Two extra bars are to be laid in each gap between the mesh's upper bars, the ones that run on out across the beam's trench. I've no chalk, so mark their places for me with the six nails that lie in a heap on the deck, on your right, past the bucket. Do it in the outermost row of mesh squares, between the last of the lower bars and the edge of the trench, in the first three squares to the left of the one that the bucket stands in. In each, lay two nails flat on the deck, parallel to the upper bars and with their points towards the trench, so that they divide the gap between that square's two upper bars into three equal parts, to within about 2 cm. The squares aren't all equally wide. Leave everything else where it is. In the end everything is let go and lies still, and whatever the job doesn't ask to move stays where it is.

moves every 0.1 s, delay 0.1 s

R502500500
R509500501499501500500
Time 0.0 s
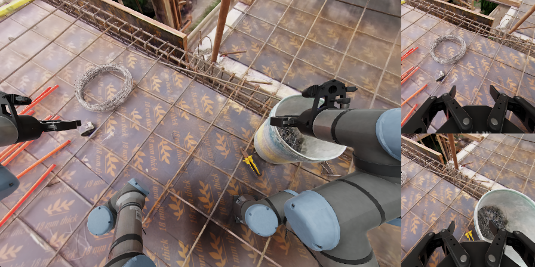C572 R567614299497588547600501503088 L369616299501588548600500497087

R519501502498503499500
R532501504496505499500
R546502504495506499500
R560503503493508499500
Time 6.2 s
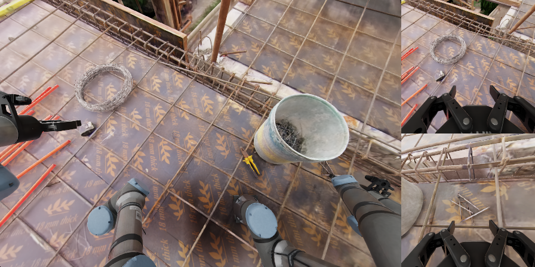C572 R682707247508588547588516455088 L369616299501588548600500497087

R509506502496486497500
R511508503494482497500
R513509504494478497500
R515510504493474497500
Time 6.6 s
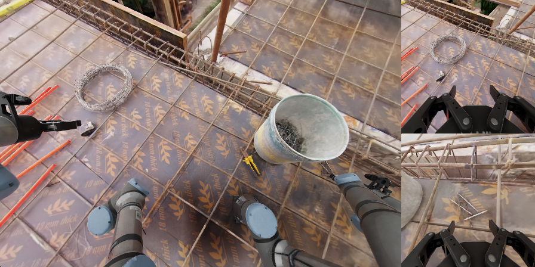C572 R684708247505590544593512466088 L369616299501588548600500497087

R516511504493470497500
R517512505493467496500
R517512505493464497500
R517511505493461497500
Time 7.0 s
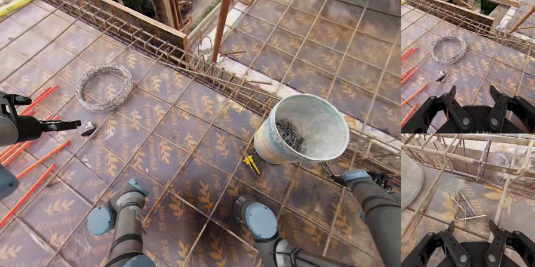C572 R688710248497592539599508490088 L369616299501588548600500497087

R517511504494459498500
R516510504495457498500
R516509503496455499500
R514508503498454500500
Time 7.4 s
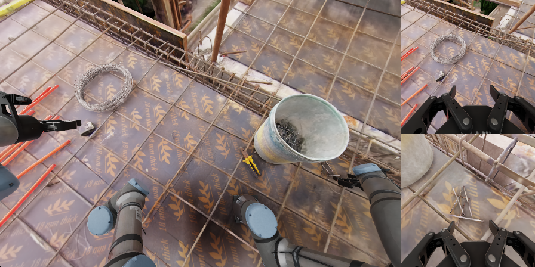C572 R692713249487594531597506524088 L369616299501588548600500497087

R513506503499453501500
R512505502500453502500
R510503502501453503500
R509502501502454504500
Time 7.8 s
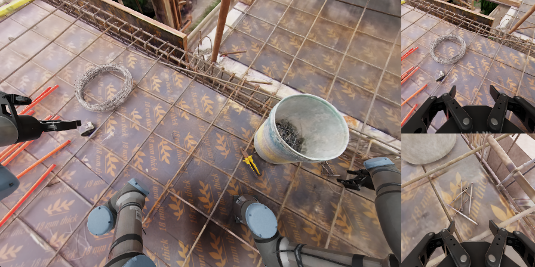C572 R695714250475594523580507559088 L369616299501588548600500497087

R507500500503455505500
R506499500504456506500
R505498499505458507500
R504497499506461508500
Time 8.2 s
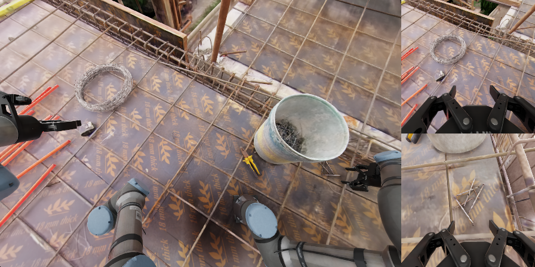C572 R697713250465593514553507585088 L369616299501588548600500497087

R503497499506463508500
R502496499507467508500
R501496499507470507500
R501497498506474507500
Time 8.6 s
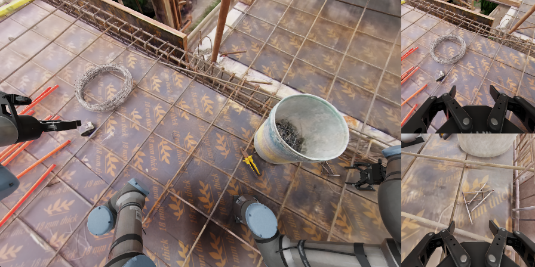C572 R698712250456589507525505597088 L369616299501588548600500497087

R500497498505478506500
R500498498504483505500
R500499499503488504500
R500500499502492502500
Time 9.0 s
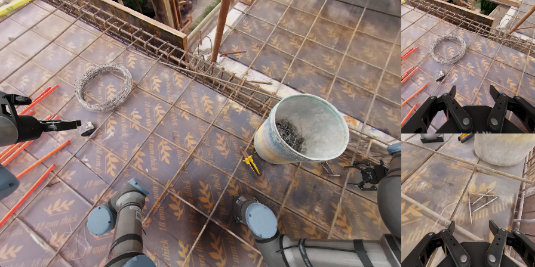C572 R698711250451587503508501600088 L369616299501588548600500497087

R500501499501496501500
hold
hold
hold
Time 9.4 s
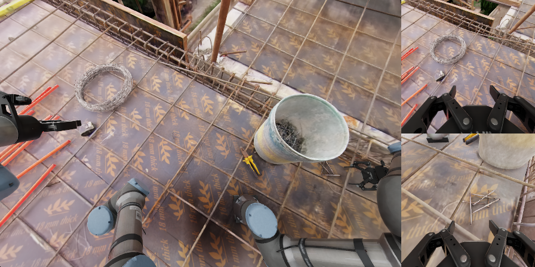C572 R698711250450587502504500600088 L369616299501588548600500497087

hold
R498502500500500501460
R495501500500500501460
R493502500500500502460
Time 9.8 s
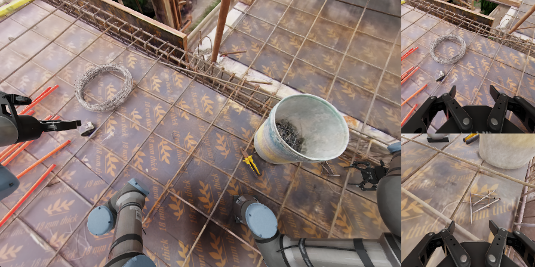C572 R698711250450587502504500600088 L369616299501588548600500497087

R491502501
R490503501500500503460
R490504501500500503460
R491505500500499503468
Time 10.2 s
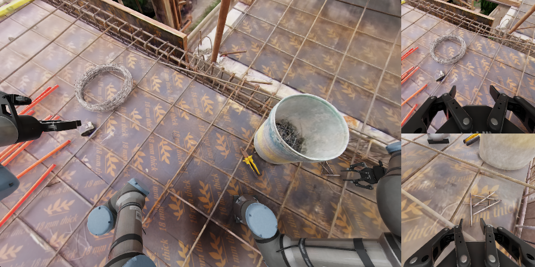C572 R696712250449586502504500600047 L369616299501588548600500497087

R493507500500499503468
R495509500500499503476
R496509500500500503490
R498507500
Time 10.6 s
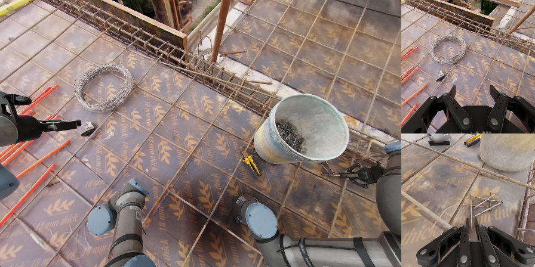C572 R694714250446584501503500600015 L369616299501588548600500497087

R499507501
R500506501
R500506500
R500505500
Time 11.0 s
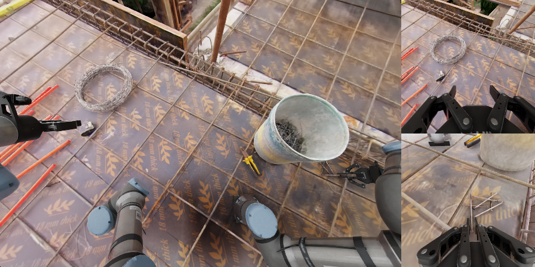C572 R694716250445584501503501600015 L369616299501588548600500497087

R500504500
R500503500
R500503500
R500502500
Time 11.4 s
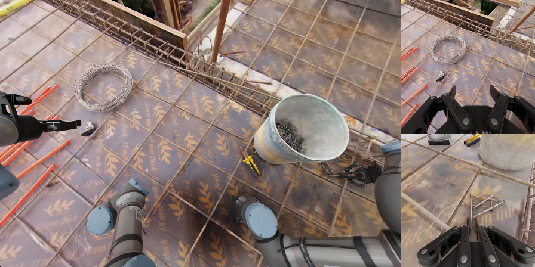C572 R694716250445584501503500600015 L369616299501588548600500497087

R500502500
R500502500
R500502500
R500503500
R500503499
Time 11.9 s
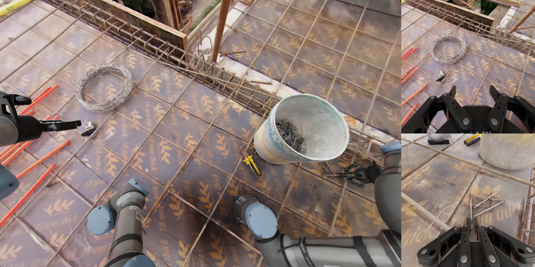C572 R694717250445584501503500600015 L369616299501588548600500497087

R500502499
R500502499
R500502500
hold
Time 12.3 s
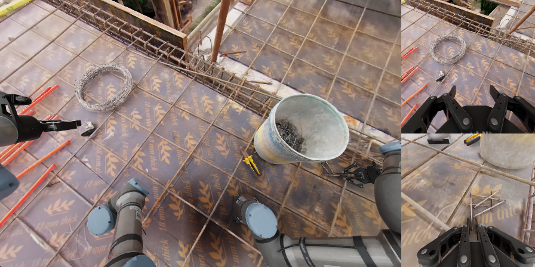C572 R694718250445584502503500600015 L369616299501588548600500497087

R500502500
hold
R500502500
R500503500
R500500500
hold
R500499500
hold
hold
hold
R499500500
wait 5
R499500500500500500485
R499500500500500500485
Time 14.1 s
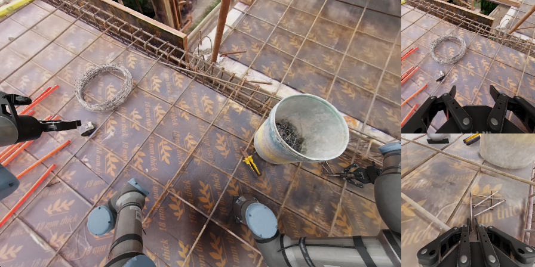C572 R694718250445584502504500600015 L369616299501588548600500497087

R499500500500500500485
hold
R500497500500499500495
R500497500
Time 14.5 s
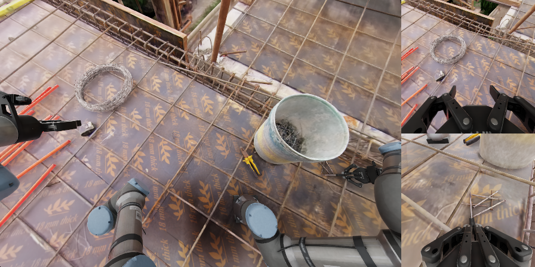C572 R694718250445584502504500600003 L369616299501588548600500497087

R500497500
R500497500
R500497500
R501497501
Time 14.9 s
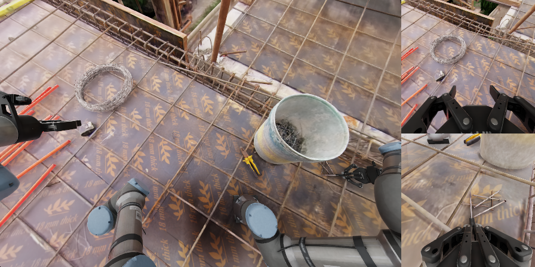C572 R694718250445584502503500600003 L369616299501588548600500497087

R501497501
R501498501
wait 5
R500494500
R500488500
R499475500
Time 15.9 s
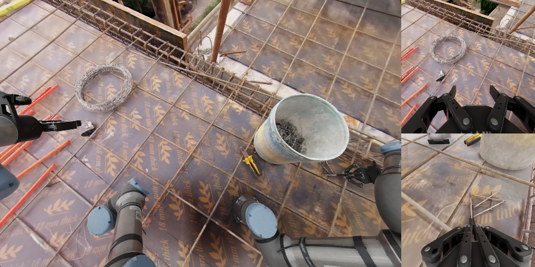C572 R694717250445584502503500600003 L369616299501588548600500497087

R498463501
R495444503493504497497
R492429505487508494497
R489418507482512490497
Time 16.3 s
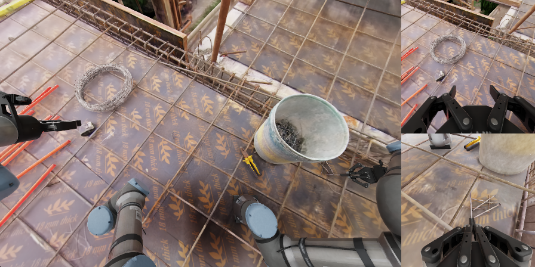C572 R694707250446584500504503600003 L369616299501588548600500497087

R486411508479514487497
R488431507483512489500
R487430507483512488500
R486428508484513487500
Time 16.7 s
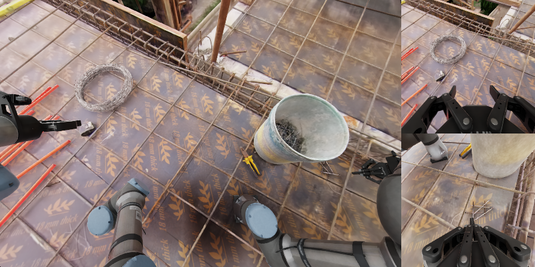C572 R691687252454588492516517597000 L369616299501588548600500497087

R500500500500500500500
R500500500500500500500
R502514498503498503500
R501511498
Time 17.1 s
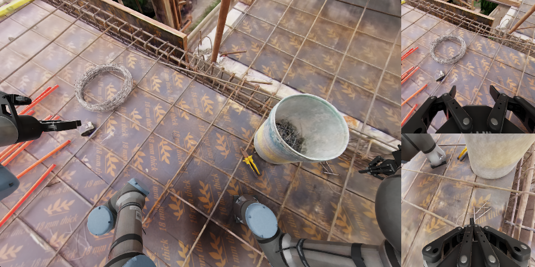C572 R690682253457590489519521596000 L369616299501588548600500497087

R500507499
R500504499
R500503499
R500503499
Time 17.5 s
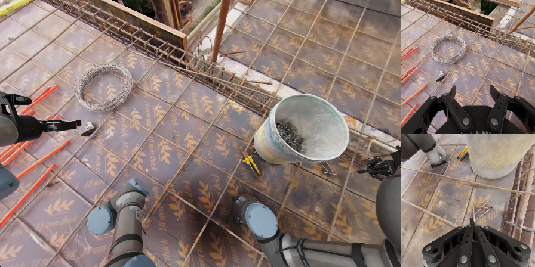C572 R690683253456589490519520596000 L369616299501588548600500497087

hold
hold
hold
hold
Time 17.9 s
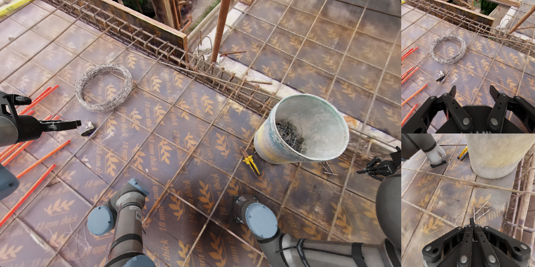C572 R690684253455589490519520596000 L369616299501588548600500497087

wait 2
R502504500501499500515
R505509499502498500515
R507515498504497501515
R508519498504497501515
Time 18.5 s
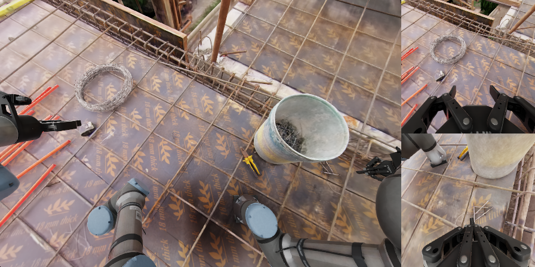C572 R691685253455589490518519596010 L369616299501588548600500497087

R509521497505496502505
R509522497505496502500
R509523497505496502500
R509523497505496502500
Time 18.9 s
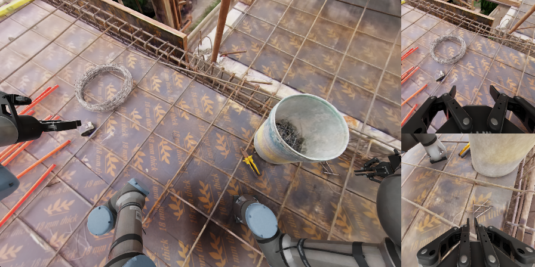C572 R693690252454589493515516598015 L369616299501588548600500497087

R510522498505497502500
R510522498505497502500
R510522498505497502500
R510522498505496502500
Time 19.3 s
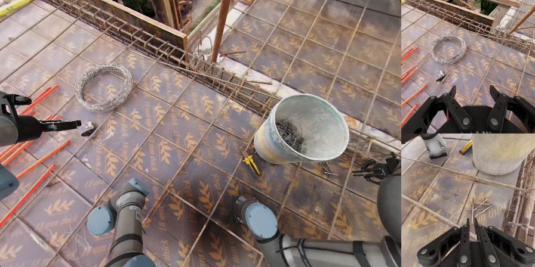C572 R695695251453588495512512599015 L369616299501588548600500497087

R507517498504497501500
R507516498504497501500
R507515498504498501500
R506514498504498501500
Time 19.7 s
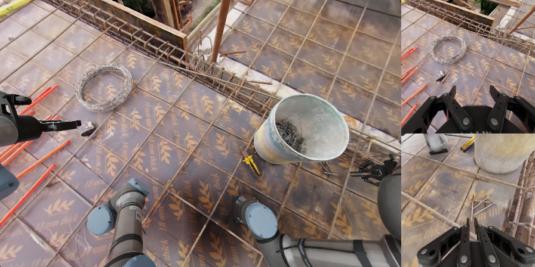C572 R697699251452588497509509599015 L369616299501588548600500497087

R506514499504498501500
R506513499503498501500
R506512499503498501500
R505511499503498501500
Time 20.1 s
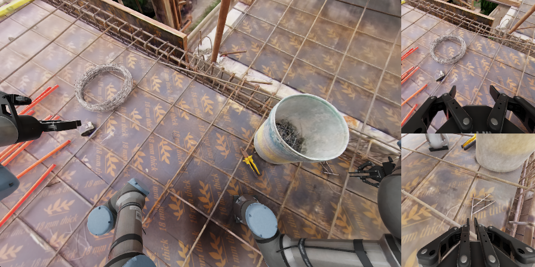C572 R698702250451587499507506600015 L369616299501588548600500497087

R505510499502498501500
R504510499502498501500
R504509499
R504508499502499501500
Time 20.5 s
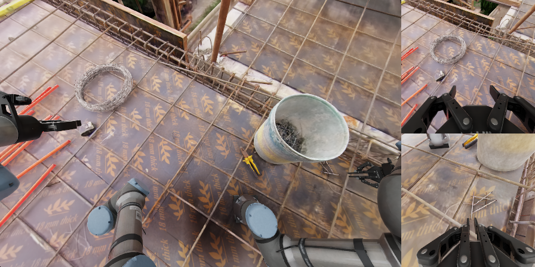C572 R699705250451587499505504600015 L369616299501588548600500497087

R504507499
R503507499
R503506500502499500500
R503505500
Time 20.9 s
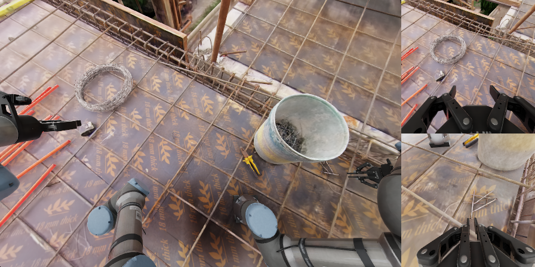C572 R700706250450587500505503600015 L369616299501588548600500497087

R502505500
R502504500
R502504500501499501500
R502504500
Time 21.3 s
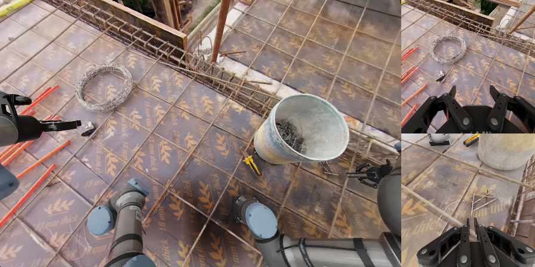C572 R700707250450587501504502600015 L369616299501588548600500497087

R502504500
R502504499
R502504499501499500500
R502505499
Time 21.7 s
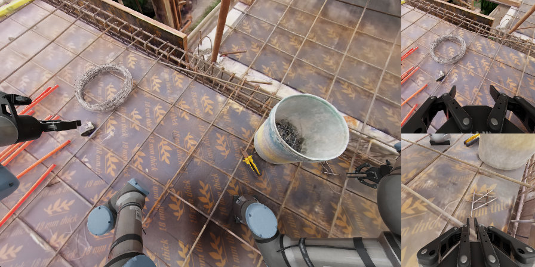C572 R701708250449586501504501600015 L369616299501588548600500497087

R502505499
R502505500501499500500
R501504500
R501503500
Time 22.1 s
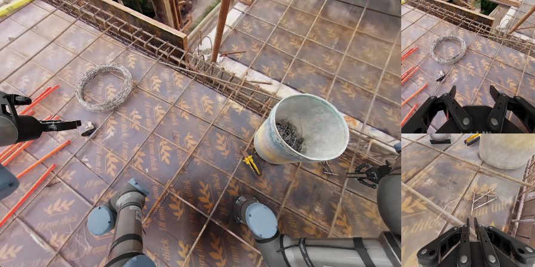C572 R701709249449586501503501600015 L369616299501588548600500497087

hold
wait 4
R489500502501504501500
R464499506501511502500
R438498509500518504500
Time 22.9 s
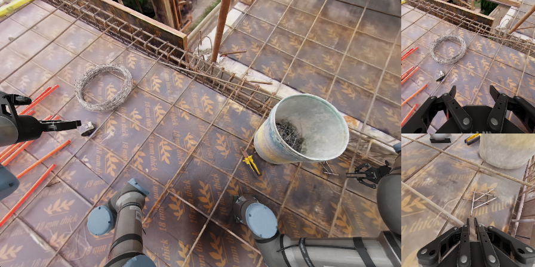C572 R700710250449586502504500600015 L369616299501588548600500497087

R431495510500520504500
R444495508500516504500
R462496505500511503500
R478497503500506502500
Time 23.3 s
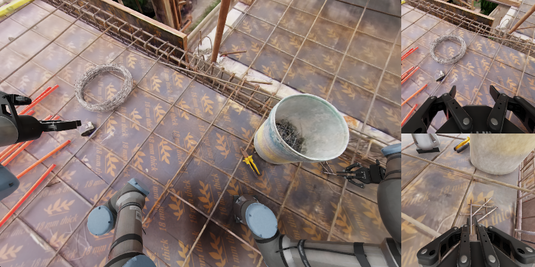C572 R686710252447584510519500598015 L369616299501588548600500497087

R489498502
R494498501
R497498501
R498498500
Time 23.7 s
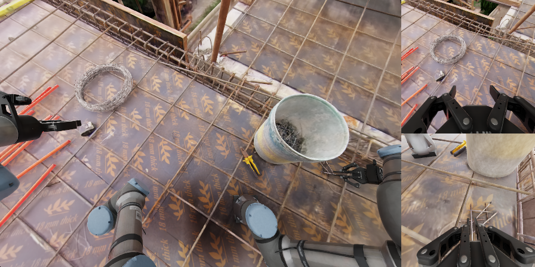C572 R683709252446584512522500598015 L369616299501588548600500497087

hold
hold
hold
hold
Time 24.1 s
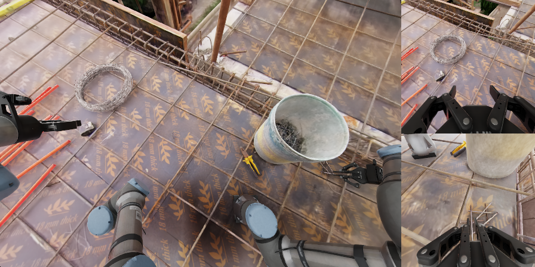C572 R683709252447584512521500598015 L369616299501588548600500497087

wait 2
R496502501500500498500
R492503502501500497500
R490504502501500496500
R488505502501500495500
R488505502502499495500
R488505502502499495500
